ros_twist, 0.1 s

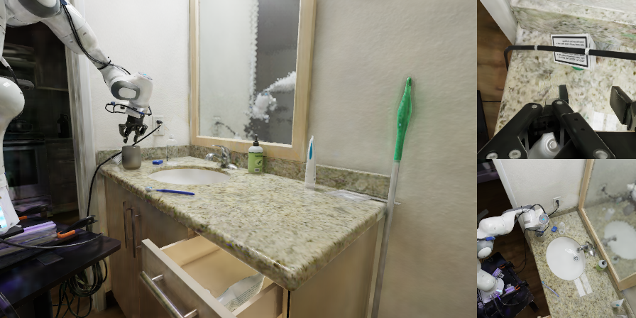R 612 136 129, 12 46 -88, 97 -24 1, 49. Camera -271 -842 240, 91 39 -16, 40 -92 2

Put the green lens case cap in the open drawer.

twist: {linear: {x: 0.028, y: 0.088, z: -0.151}, angular: {x: 0.03, y: -0.02, z: -0.02}}
gripper: {position: 0.049}
